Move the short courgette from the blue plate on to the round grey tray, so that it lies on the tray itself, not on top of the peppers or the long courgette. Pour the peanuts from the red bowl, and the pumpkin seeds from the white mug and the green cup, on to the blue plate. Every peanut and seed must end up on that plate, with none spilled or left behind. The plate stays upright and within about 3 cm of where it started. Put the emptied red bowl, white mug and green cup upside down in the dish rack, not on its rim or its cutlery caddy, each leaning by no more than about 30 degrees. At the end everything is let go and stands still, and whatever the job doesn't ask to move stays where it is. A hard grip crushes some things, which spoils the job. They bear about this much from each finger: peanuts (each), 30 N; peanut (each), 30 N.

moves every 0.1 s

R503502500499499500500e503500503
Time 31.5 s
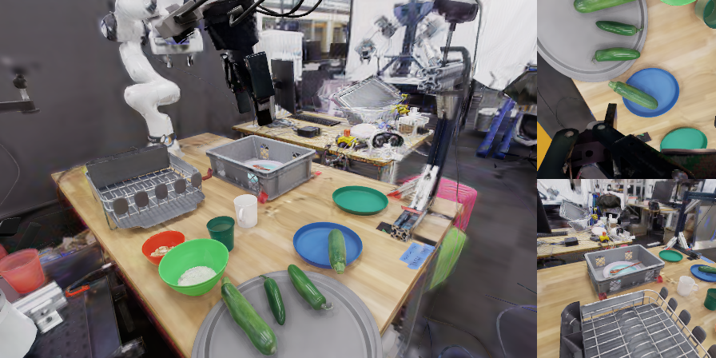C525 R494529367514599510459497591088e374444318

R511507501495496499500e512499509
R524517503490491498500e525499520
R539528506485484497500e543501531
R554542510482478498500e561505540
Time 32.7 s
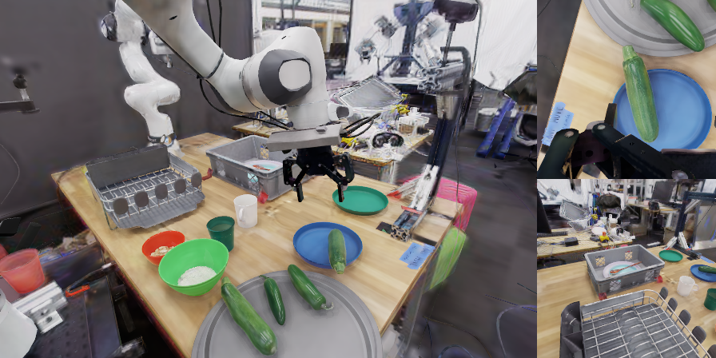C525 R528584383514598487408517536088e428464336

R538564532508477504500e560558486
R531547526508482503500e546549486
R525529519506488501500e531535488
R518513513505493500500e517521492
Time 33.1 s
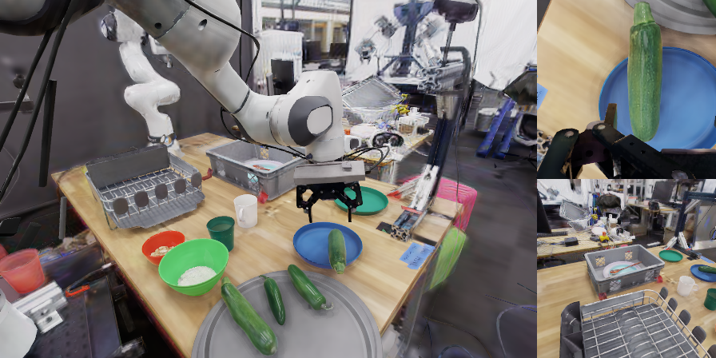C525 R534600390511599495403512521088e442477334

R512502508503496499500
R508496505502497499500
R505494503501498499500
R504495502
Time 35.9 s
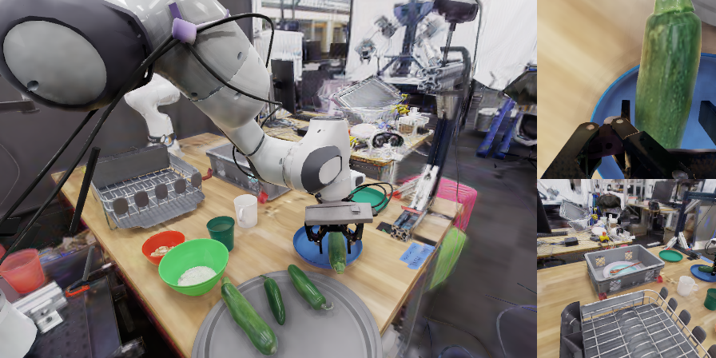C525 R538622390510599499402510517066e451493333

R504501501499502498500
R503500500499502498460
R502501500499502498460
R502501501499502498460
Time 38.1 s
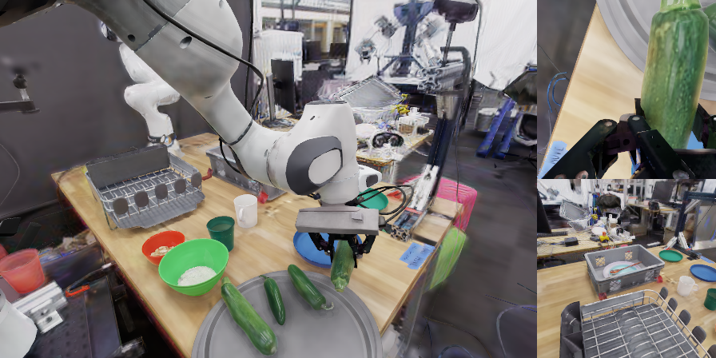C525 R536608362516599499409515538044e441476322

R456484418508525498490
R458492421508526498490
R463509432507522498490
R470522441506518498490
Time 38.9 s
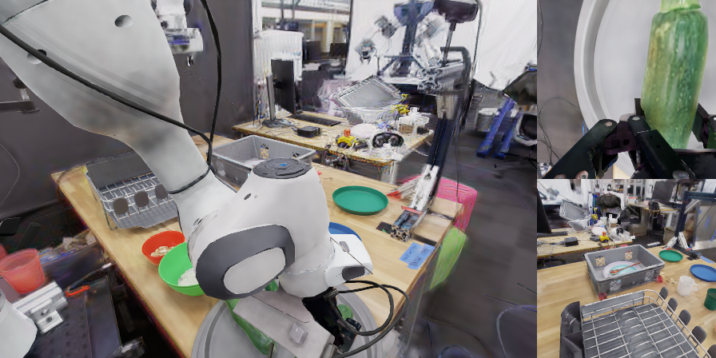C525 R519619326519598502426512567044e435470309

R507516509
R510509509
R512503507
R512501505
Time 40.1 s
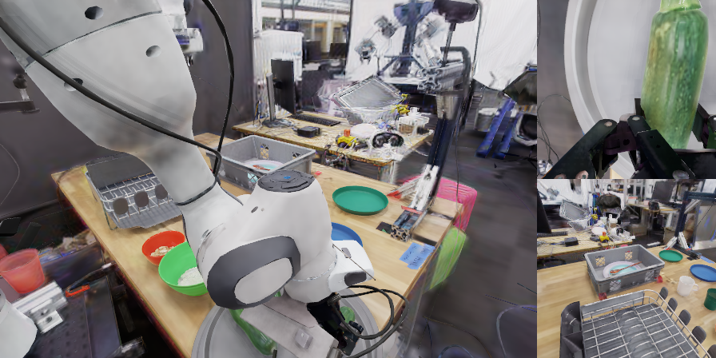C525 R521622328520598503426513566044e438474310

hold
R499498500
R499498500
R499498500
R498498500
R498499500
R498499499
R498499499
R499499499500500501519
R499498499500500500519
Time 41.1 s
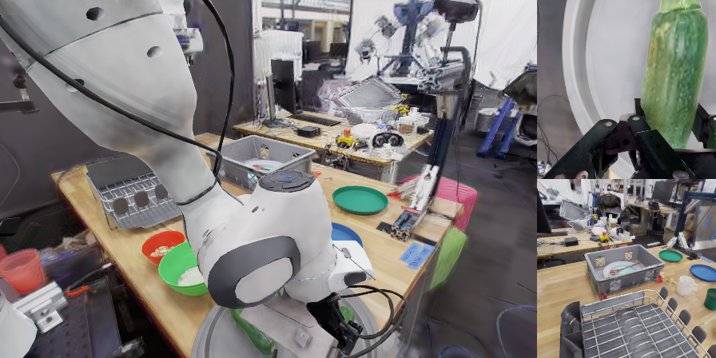C525 R521623329519598503426513566047e438474310

R499498499500500500519
R499498498500500500512
R498499499
R498500499
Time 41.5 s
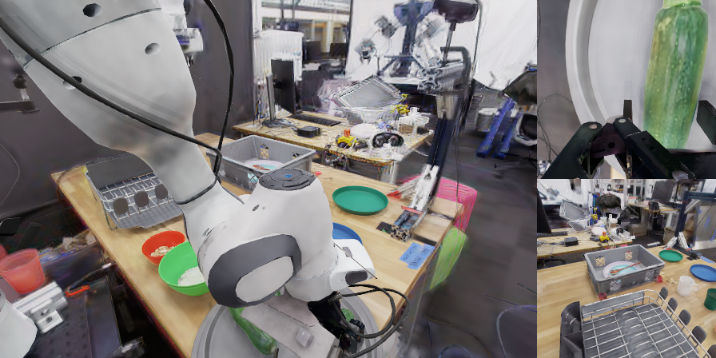C525 R522622328520598503426513566063e438473310

R498501500
R498501500
R498501500
R498501500
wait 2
R499495500
R499490500
R498472501498494501465
R496456502496489503465
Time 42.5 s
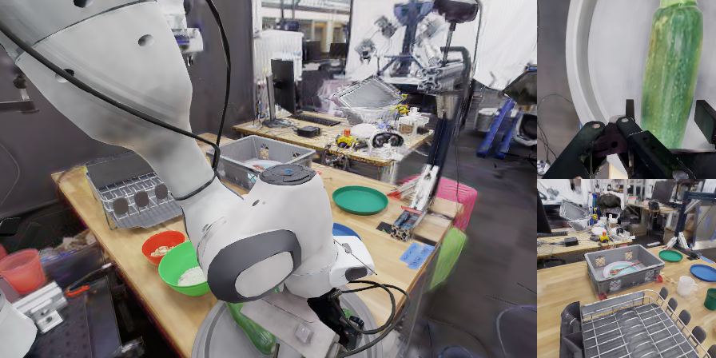C525 R521619329519598503424512564054e436471309

R489436508491476506469
R482422513487466508478
R468422525485457511488
R456426535484451513500
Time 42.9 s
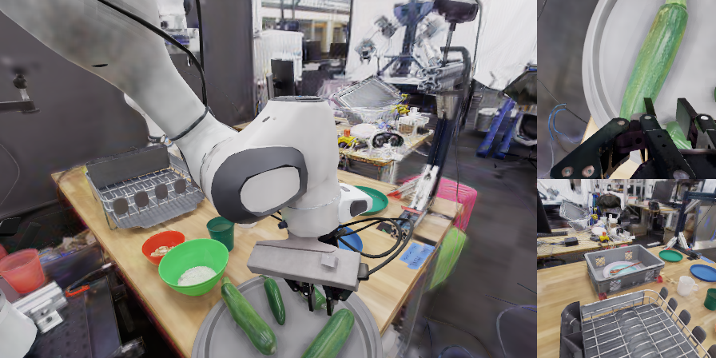C525 R517599334510599495406511533028e425461311

R444442547485449515500
R438454553487449516500
R435469557489452517500
R435479559491454517500
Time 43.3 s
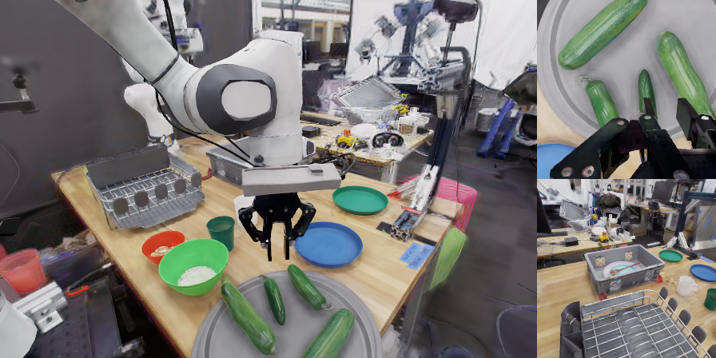C525 R498586350497598482402494482028e412452321

R436488562494456518500
R437493566496458519500
R439499567498459519500
R440502569499461520500
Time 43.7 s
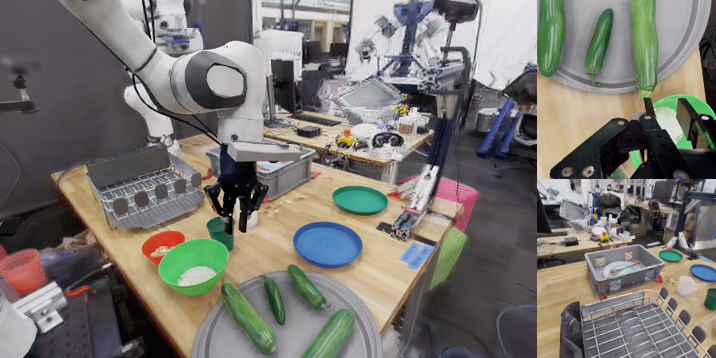C525 R480584365490595471418475448028e408451327

R440508571501462522500
R440513574502462524500
R441518577504462527500
R443521578505462530500
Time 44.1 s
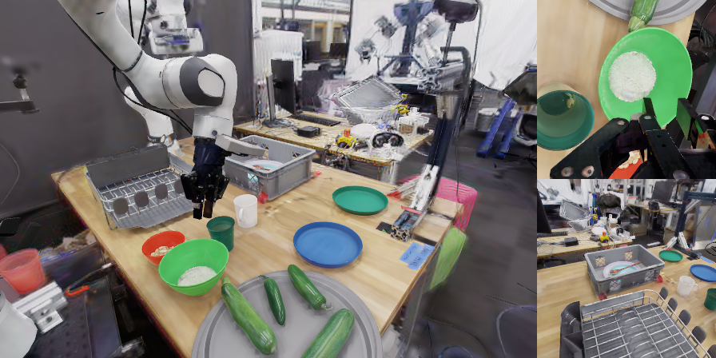C525 R456586385483590460457456421028e414454333

R444525578506461533500
R445529578507460537500
R447531573508458541500
R449532569509457544500
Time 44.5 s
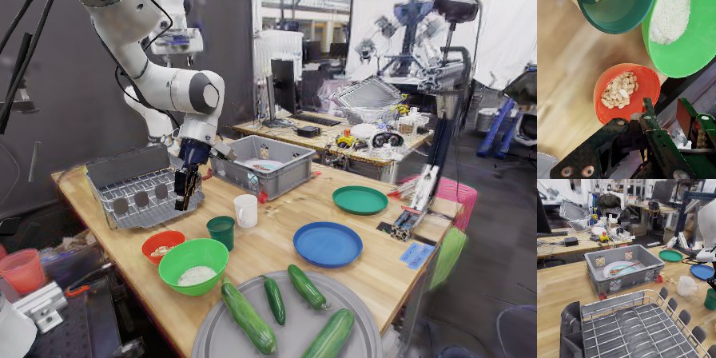C525 R438591402474583451510452413028e429466340

R459530557509460545500
R467528547509463544500
R480523534508473535500
R489519526507482527500
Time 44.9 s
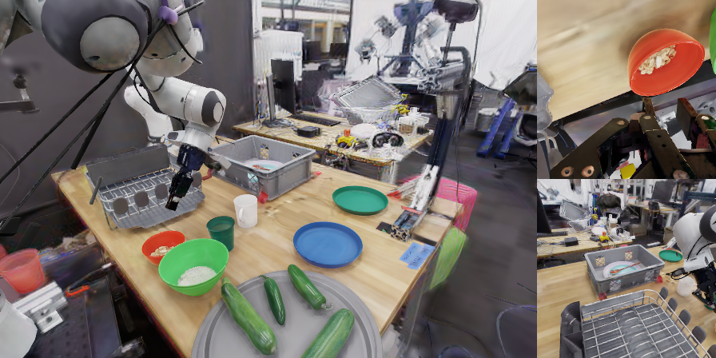C525 R428596411465575444553467422028e440481349

R496513519505490518500
R499509515504495511500
R499506514503498507500
R498505513502499505500
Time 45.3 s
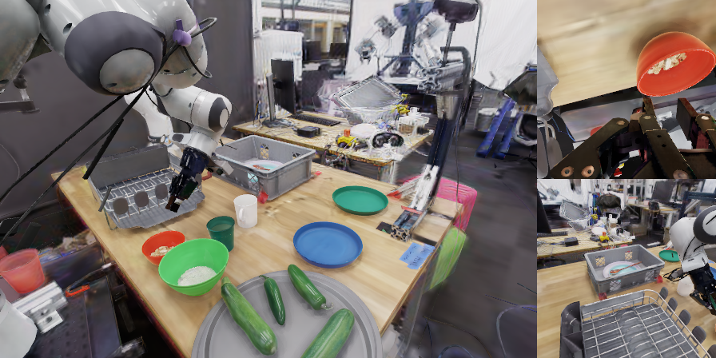C525 R427598413460572443562476426028e443487350

R498505512502499504500
R498506511502499504500
R497507509501500503500
R498506506
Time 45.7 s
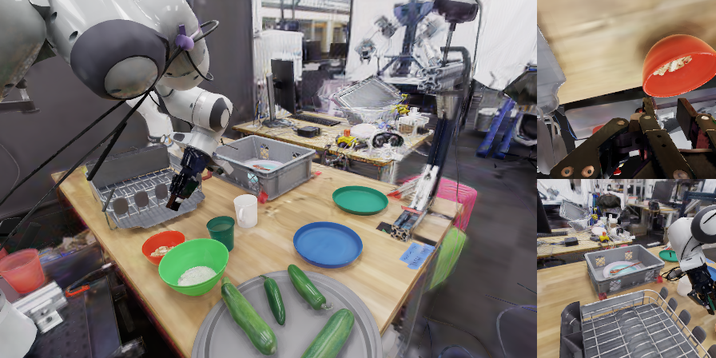C525 R427599415459572444564479426028e444489351

R499504503
R501502501
R502501499
R502499498
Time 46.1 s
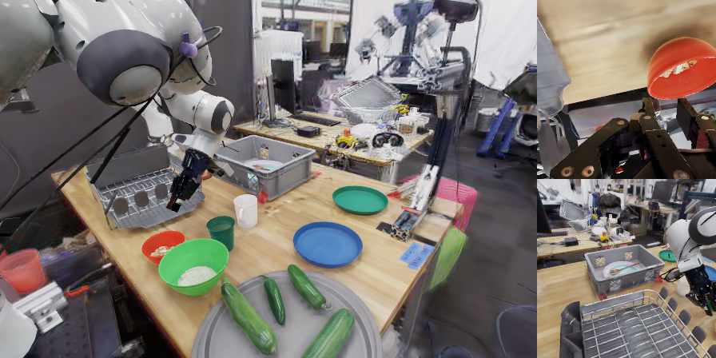C525 R427600416458571444563479426028e444491352

R501498498
R500498498
R500498499
R500498499
R500498499
R500498498
R501498498
R501498498
R500499498
hold
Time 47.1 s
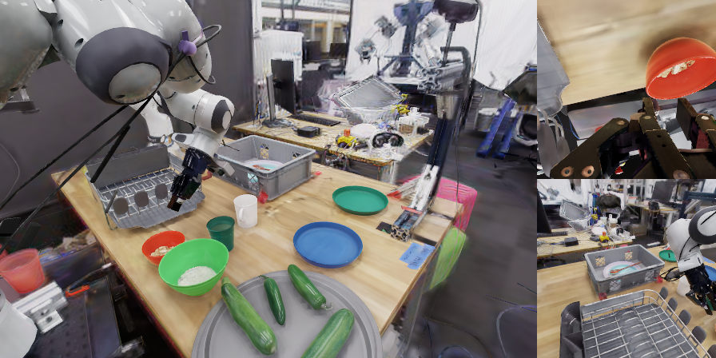C525 R427599416458571444563479426028e444490352

R499500498
R498500499
R498500499
hold
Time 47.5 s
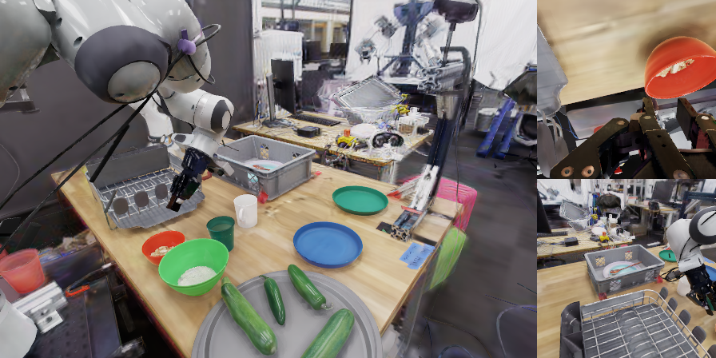C525 R427599416458571443564478426028e444490352

hold
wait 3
R498503498500500501500
R495505496499501502500
R486512486496502505500
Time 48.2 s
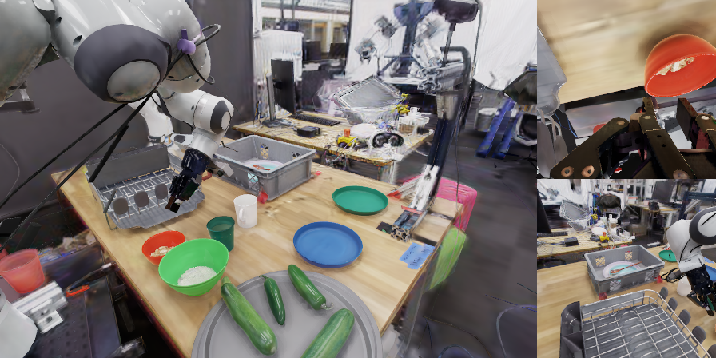C525 R426599415458571443564478426028e444490352

R479518479494502507500
R473525473493502509500
R469531472493503510500
R472533479495503509500
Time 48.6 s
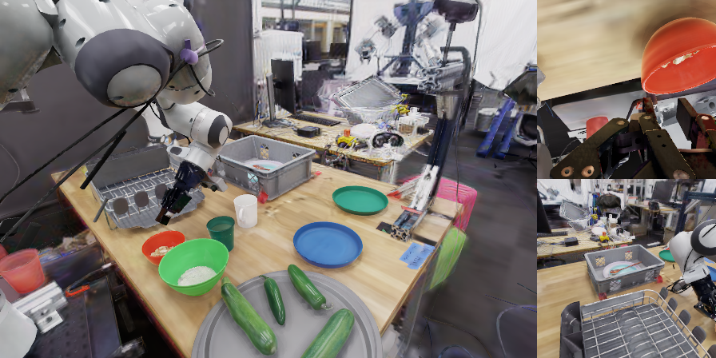C525 R421604407453564438564477427028e445492352

R477533486497503507500
R484528496499503505500
R489523502500502503500
R493517505
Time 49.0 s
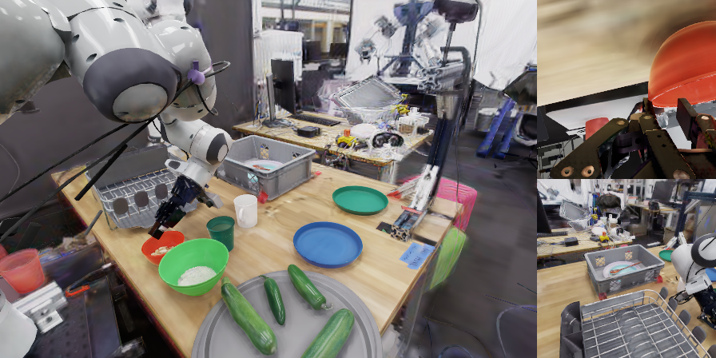C525 R416611401448558437564478427028e447496351

R496514507
R498512507
R498510507
R498510507501500500472
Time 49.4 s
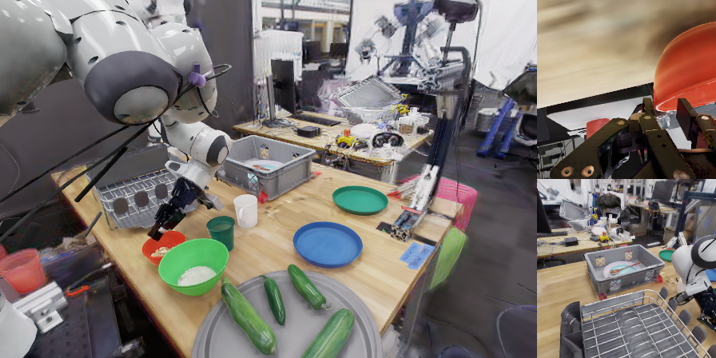C525 R416612401448558437564478426026e448497352

R498509508501500500472
R498508507501500500475
R498506506501501500485
R499503504500501499494
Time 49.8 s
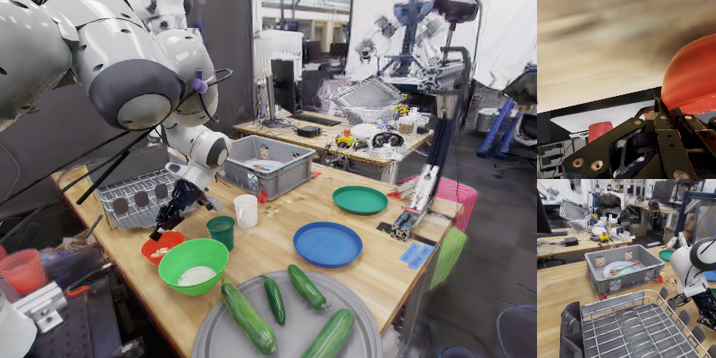C525 R415614402448558438564479427005e448499352

R500502503500501499495
R500502503501501500495
R500501502
hold
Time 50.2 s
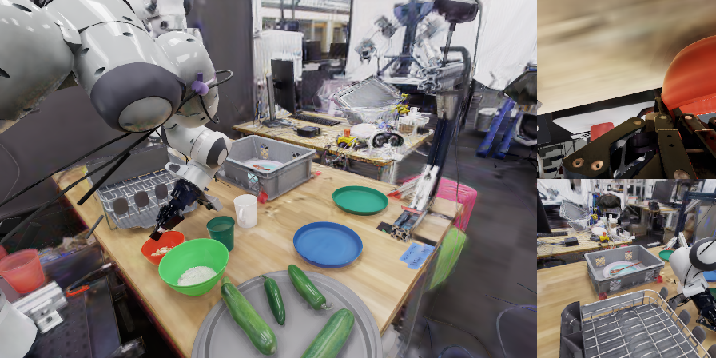C525 R415614403448559438564478426005e448500352

hold
hold
R499499501
R498496502
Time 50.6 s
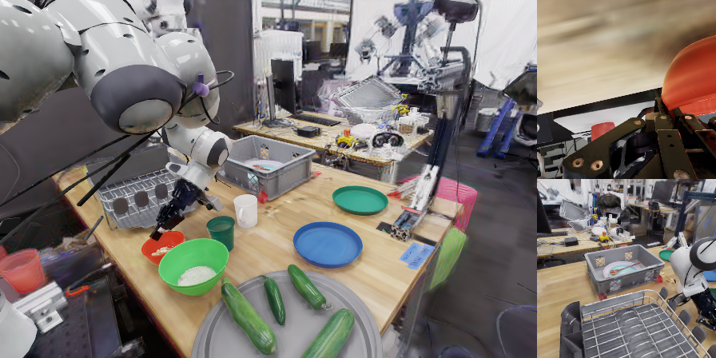C525 R415614403448559438564479426005e449500352

R495486505500501500495
R493475508500503499495
R499458510499512499495
R506444510498521500495
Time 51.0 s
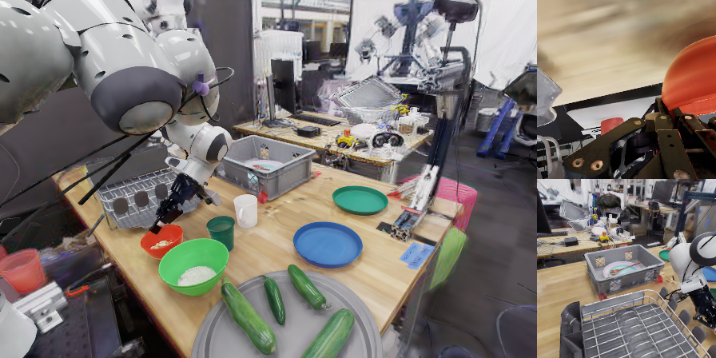C525 R414610408444560442559480422005e449499349

R526437507498534500495
R544436502498542500495
R560445497498546500495
R567455493498547500495
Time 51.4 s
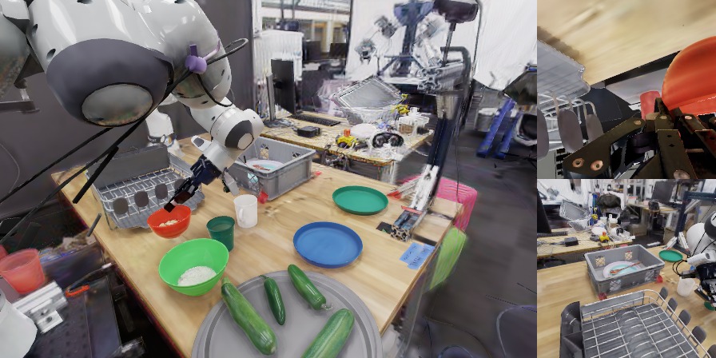C525 R428595412426560470523481405005e450493334

R569467492498544500495
R567474493497542500495
R567480494497539501495
R568484494497536501495
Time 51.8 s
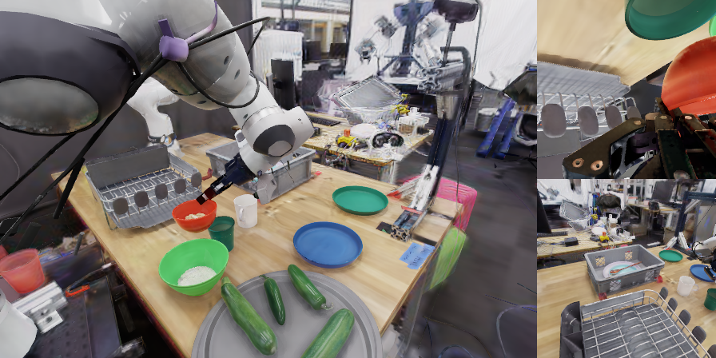C525 R452590410420559506479482404005e450490318

R570488493497534501495
R571490493497533501495
R572493494497533501495
R573494494498532500495
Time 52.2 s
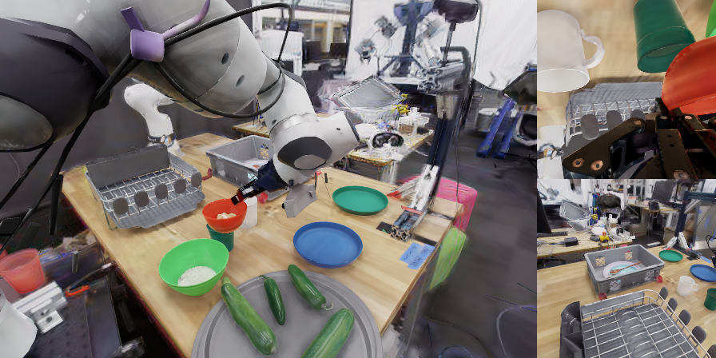C525 R476589406428561532447481417005e450491310

R573497494497531498495
R574498493497530496495
R574499493495529493495
R574500492493529491495
